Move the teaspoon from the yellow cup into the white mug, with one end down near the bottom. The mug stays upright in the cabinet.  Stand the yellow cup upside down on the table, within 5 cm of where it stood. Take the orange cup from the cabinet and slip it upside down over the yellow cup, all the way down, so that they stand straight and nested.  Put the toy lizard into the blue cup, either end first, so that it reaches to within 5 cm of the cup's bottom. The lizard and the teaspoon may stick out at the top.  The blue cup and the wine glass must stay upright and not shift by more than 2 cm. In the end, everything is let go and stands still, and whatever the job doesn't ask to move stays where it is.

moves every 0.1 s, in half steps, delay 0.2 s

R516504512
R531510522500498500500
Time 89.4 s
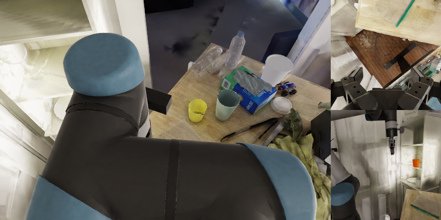C556 R482611293500600504593502463085

R565518545502496500500
R583526557502494498500
R607534574502492498500
R616538578502492498500
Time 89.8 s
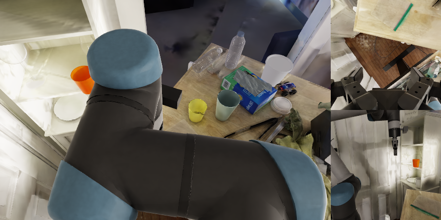C556 R489613298500600505593502464085

R625540583502492500500
R623540583502492500500
R621540584502492500500
R621538586502492498500
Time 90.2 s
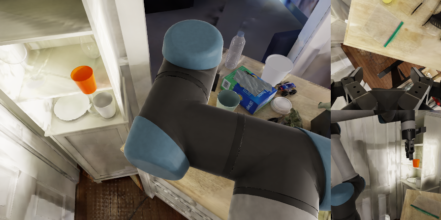C556 R509618312501600507595501469085

R623536585502492498500
R623536583502490498500
R623538583504490499500
R621538584504492499500
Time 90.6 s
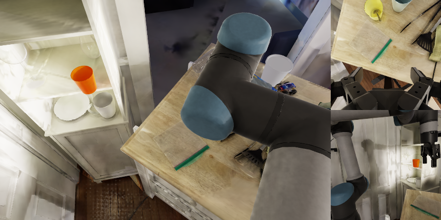C556 R531625328502600509597500474085

R610534575502494500500
R596528565502494500500
R569522545
R547516532
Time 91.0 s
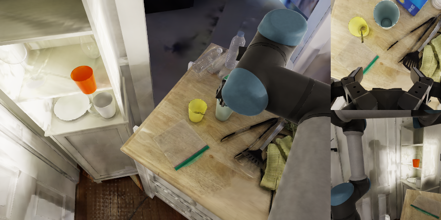C556 R554631344502599511598500479085

R522510513
R509506507
R502504500
hold
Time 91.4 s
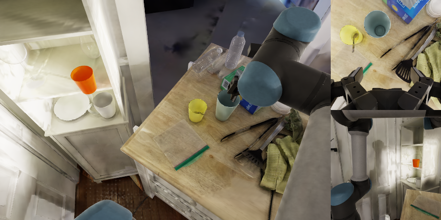C556 R560633348502599512598500480085

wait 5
R515508506496496501500
R530516514494494499500
R561530530490492499494
R578538539488492500494
R602548552482488501489
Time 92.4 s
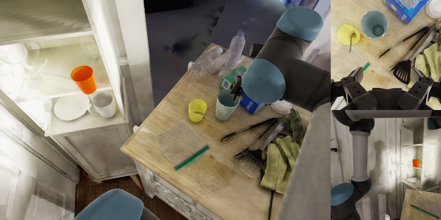C556 R564636350502600509599499483084

R611554555480486501495
R620558560480486501490
R620556560480486501495
R620556560480486501489
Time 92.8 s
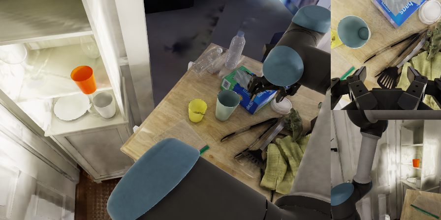C556 R584645360501600498600499491074

R619556558478486501494
R619560558480486501491
R619562558480484501500
R606564550482482501493
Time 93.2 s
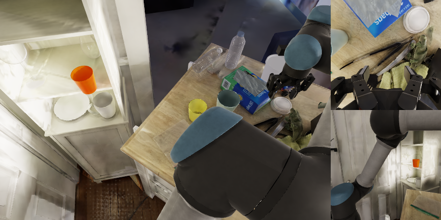C556 R605655370501599485600499500062

R593560541484482500500
R573560528486480500500
R564558523488480500500
R546548514490482499500
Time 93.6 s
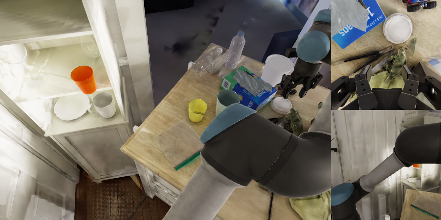C556 R623666379503597475599499511055

R534538511494486499500
R515520504496492501500
R506508501
hold
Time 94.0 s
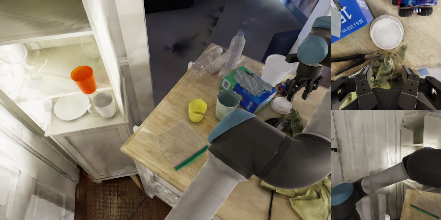C556 R629673381506596471598500521055

hold
hold
R503518495500506500494
R505536489500512500494
R506556483500518500487
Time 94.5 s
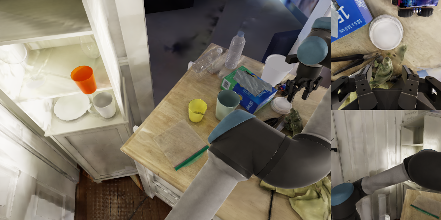C556 R629674381506596471598500520054

R505560479500518498492
R506548483502514498492
R504534485502508498500
R503520492
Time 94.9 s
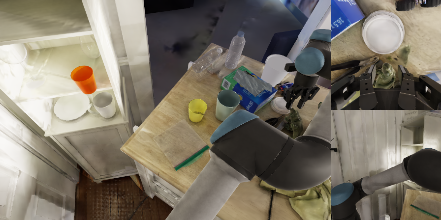C556 R630684378503595470599501511041

R501518492
R501504496502500500460
R502494498502500500460
R502486500502500500463
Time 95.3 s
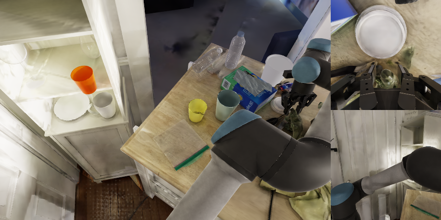C556 R631691376502595470600500509038

R500488500500500498477
R500488500500500498483
R500490500500500498483
R500492502502500500483
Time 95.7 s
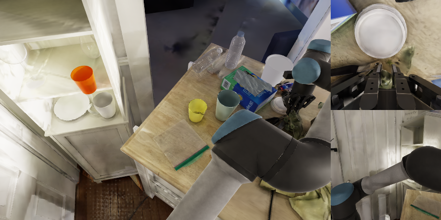C556 R631691376502595470600500509017

R500496502
R500496502
hold
hold
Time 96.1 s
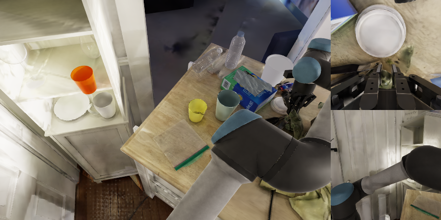C556 R631690376503596471600500509017

R498478500
R498458502
R492432503504500499490
R487422506506500499490
R460406504522498497490
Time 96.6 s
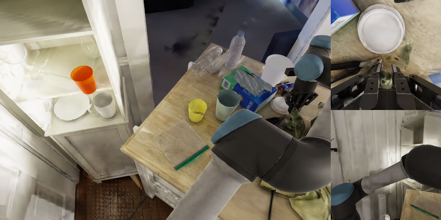C556 R631684376503596471600500509017

R442396504534496497490
R415384502552496495490
R408380505558496494490
R393388503568494492490
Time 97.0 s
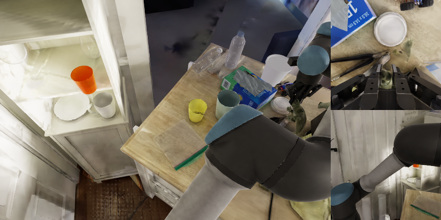C556 R622666376505599489599496510017

R390392506572492494490
R386400508578492493490
R386404508578494493490
R382412507577494491490
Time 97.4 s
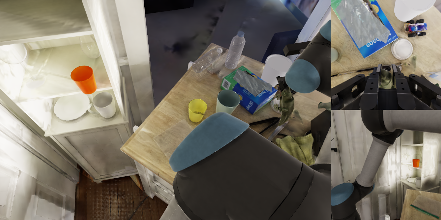C556 R602647377508594533599488510017

R380412505577494491490
R371424502576494493490
R363436499574494493490
R370466494560494495490
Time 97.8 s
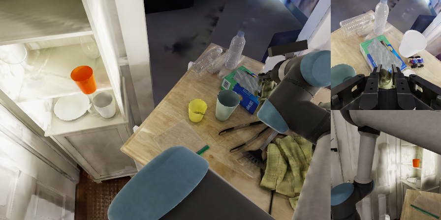C556 R580631378511567574597478505018

R381488491548494495490
R416504492530496498490
R437508495520498499490
R472508500508500501490
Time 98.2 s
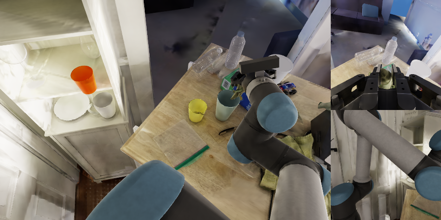C556 R559626377510539592596474500018

R486510500
R500510502
R500510502
R500508502
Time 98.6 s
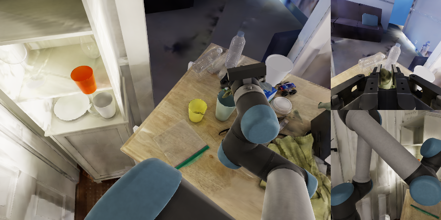C556 R556626376510535593596474499018

R500508502
R500506502
R498504502
hold
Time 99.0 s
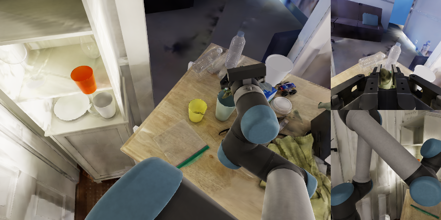C556 R556627377510535593597474499018

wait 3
R504520499
R506540499
R508566499
R506576499
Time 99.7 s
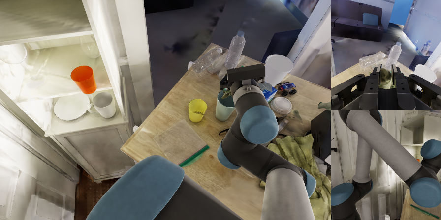C556 R556630377510535593597474499018

R506580499
R504574499
R502570500
R502572498
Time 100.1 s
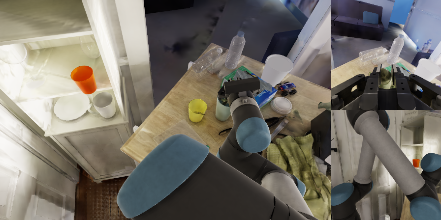C556 R557643377510535593597474499018

R502566498
R502560498
R500546498
R500540498
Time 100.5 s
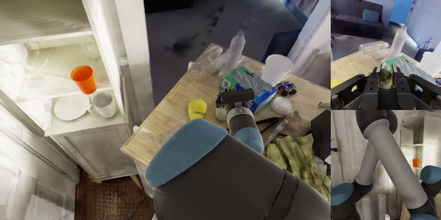C556 R557654377510535593597474499018

R500522498
R500512498
hold
hold
